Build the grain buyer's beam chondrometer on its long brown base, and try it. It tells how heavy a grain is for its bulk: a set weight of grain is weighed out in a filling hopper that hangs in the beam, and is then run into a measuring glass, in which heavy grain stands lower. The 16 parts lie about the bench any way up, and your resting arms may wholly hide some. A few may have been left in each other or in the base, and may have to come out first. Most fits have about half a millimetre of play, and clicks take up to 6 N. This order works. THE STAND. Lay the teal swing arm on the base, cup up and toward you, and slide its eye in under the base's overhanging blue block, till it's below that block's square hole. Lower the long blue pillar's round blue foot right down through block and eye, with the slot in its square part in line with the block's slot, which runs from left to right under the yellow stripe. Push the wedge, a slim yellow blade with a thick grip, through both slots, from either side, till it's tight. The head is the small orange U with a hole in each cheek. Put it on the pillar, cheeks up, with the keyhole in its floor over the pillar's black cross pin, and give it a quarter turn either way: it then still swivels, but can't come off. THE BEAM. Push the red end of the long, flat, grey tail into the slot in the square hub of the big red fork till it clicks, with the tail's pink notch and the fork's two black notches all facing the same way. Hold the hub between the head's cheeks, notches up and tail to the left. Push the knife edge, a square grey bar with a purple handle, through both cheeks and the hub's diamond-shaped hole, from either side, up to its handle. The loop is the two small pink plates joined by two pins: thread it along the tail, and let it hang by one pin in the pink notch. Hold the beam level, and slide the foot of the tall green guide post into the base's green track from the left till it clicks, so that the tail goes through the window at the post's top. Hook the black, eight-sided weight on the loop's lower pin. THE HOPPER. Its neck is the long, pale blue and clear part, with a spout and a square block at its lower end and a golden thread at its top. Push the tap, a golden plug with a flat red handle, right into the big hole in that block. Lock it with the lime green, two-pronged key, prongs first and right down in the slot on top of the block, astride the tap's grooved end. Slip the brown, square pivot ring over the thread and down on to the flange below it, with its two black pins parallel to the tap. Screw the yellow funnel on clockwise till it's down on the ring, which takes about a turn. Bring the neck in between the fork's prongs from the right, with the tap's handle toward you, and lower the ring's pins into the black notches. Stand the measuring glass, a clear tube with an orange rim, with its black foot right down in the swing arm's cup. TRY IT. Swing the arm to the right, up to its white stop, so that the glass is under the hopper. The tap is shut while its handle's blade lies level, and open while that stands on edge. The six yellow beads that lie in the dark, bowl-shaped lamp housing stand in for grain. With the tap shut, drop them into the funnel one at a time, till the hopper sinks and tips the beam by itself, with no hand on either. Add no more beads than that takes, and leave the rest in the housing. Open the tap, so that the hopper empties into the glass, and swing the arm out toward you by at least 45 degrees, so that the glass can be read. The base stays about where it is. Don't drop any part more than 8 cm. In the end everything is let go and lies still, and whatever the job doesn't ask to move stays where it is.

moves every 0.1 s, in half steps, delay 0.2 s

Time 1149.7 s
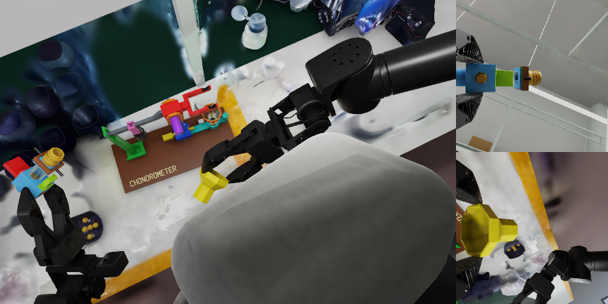C578 R488667273428554456434427519068e607589308 L403643267482448584517582554036e442630149

R512482519527482519490
R512480519527480519490
R514480519527480519490
R513480521527482519490
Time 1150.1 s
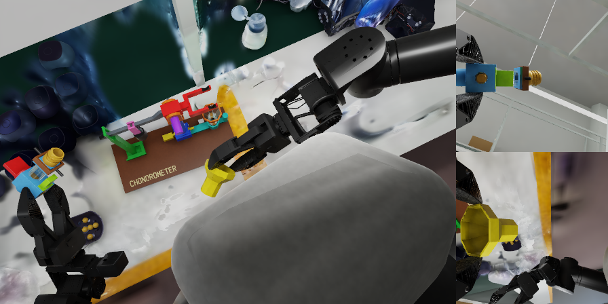C578 R491664276427553456442418497068e610587307 L403643267482448584517582554036e442630149

R512480519527482519490
R512480519527482519490
R514480517527480519490
R515478514529480518490
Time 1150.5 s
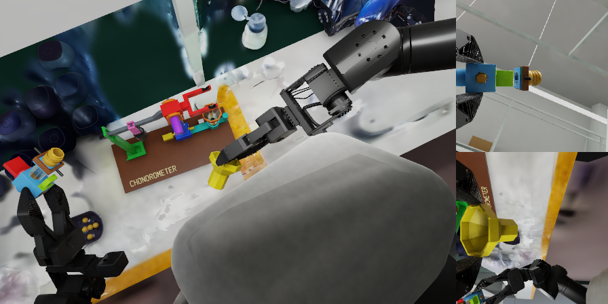C578 R494661280427552456456414473068e612584305 L403643267482448584517582554036e442630149

R513478515529482518490
R513478515527482519490
R515480514527480519490
R515480514527480519490
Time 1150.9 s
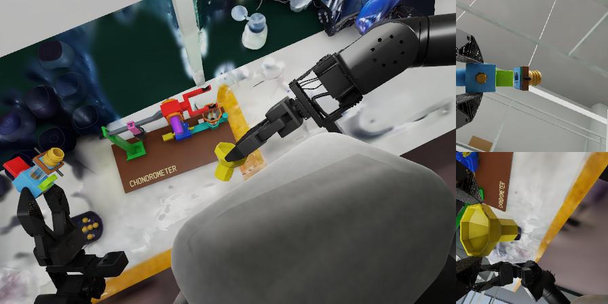C578 R497657284426551457475419447068e617582303 L403643267482448584517582554036e442630149

R513478515529482518490
R513478515529482518490
R512478513527482519490
R505482509527482519490
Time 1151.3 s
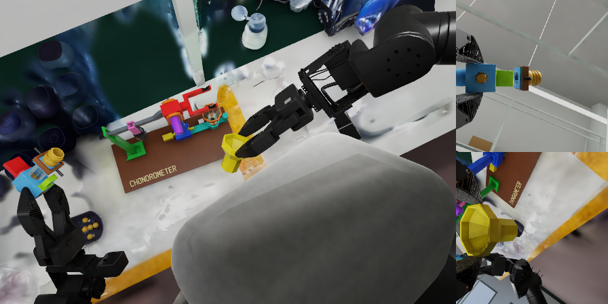C578 R500654287425551457492428431068e620581300 L403643267482448584517582554036e442630149

R501484502529482518490
R491488490529482518490
R482490485528482516490
R478494478526482517490
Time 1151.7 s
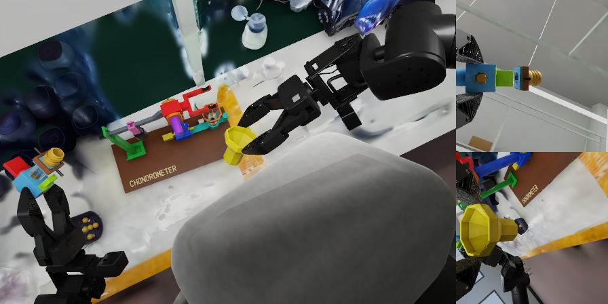C578 R501651290424550458513448416068e624581296 L403643267482448584517582554036e442630149

R473496475527482519490e497516503
R474498472526482517490
R475498474524482515490
R484498482516488510490
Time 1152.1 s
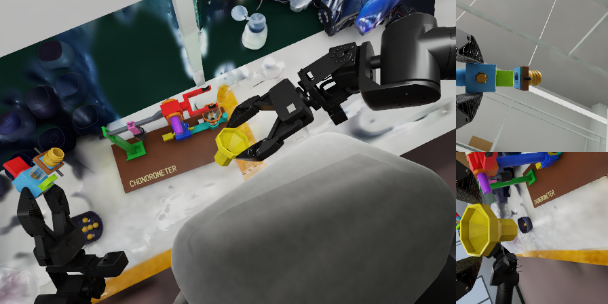C578 R498650287423549459527467410068e624583296 L403643267482448584517582554036e442630149

R491508486505496503490
R492512488
R492514488
R493512490
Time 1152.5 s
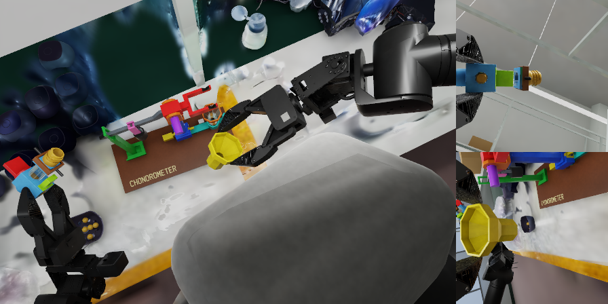C578 R494650284423549459536481409068e622584298 L403643267482448584517582554036e442630149

R495512491
R496510493501498502490
R496510493
R496512493
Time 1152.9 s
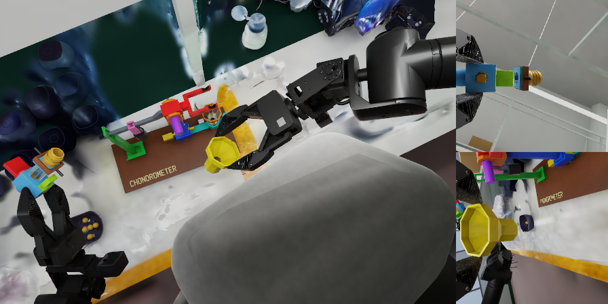C578 R492652283423548459536481409068e621585299 L403643267482448584517582554036e442630149

R498506494
R499502496
hold
hold
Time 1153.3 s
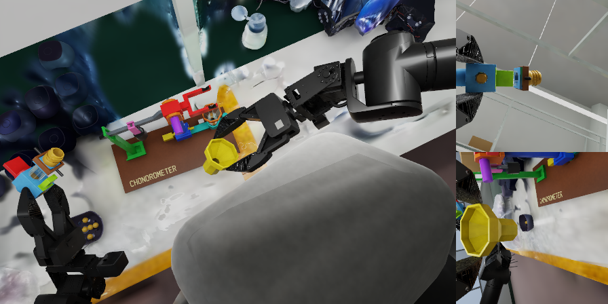C578 R492654282423548459537481409068e620586300 L403643267482448584517582554036e441630149

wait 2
L510508505496504495490e495496497
L536530520489518480490e480488498
L577558532480536464490e460480500
L617582530470552451490e444470503
L650596511460562441490e433460507
L672594481457566436490e426454511
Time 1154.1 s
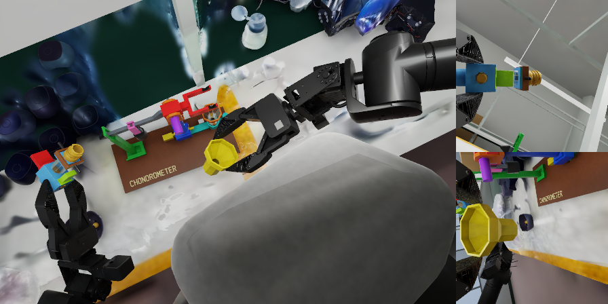C578 R492654282423548459537481409068e620586300 L410649271486456589534582546036e437628149

L678582447455566437490e426452517
L664564420453562439490e430450523
L637542404457556444490e435452525
L604524404465544455490e445458526
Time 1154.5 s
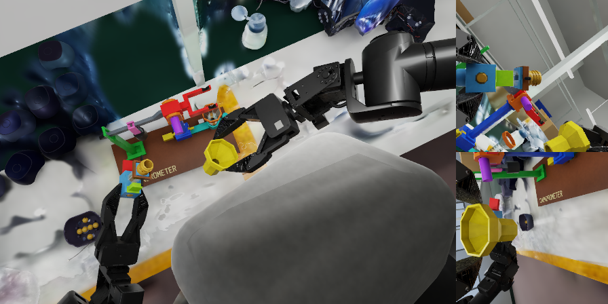C578 R492654282423548458537481409068e620586300 L446667267521487597582557490036e422618152

L569514419471532467490e461466521
L540506447481518479490e476478512
L516502478491506492490e491490505
L506502492
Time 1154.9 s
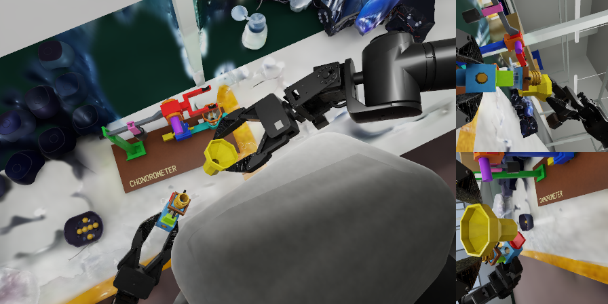C578 R492654282423548458537481409068e620586300 L464671250546499589586525456036e412610156

L503498497
hold
hold
L507506508
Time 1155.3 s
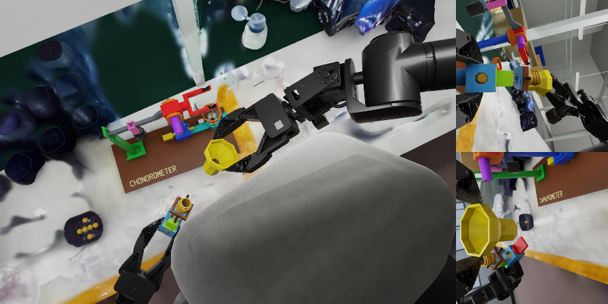C578 R492654282423548458537481409068e620586300 L465672248547500588586523454036e411609157

L512512517
L511516522
L511516522
L511516522
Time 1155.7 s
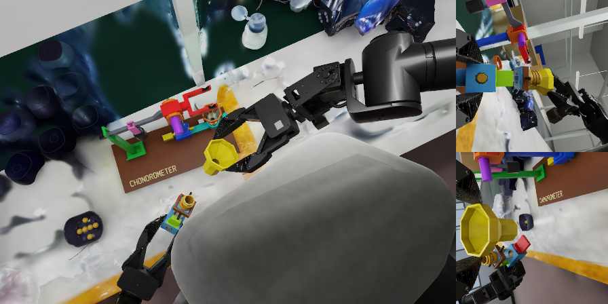C578 R492654282423548458537481409068e620586300 L467673251547500588586523454036e412611157

L512516524
L512516524
L511516522
L513516521
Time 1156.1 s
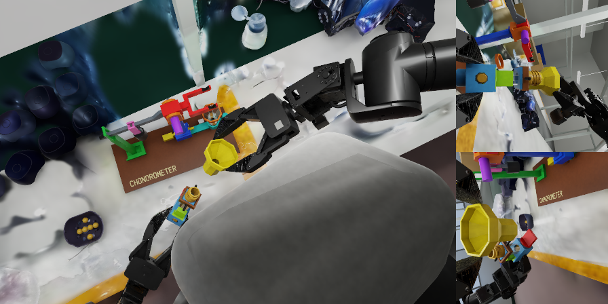C578 R492654282423548458537481409068e620586300 L469676255547500588586523454036e414616157

L513516521
L511514520
L508514518
L507512515
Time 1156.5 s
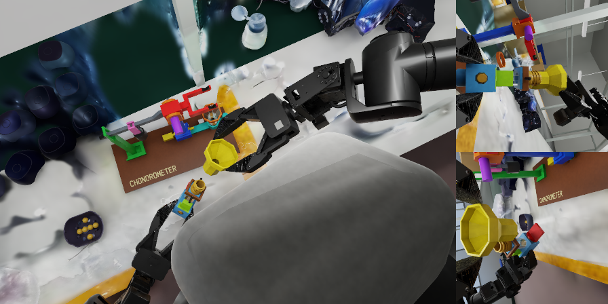C578 R492654282423548458537481409068e620586300 L472679259547500588586523454036e417620158

L509510514
L508510512
L508508512
L506508511
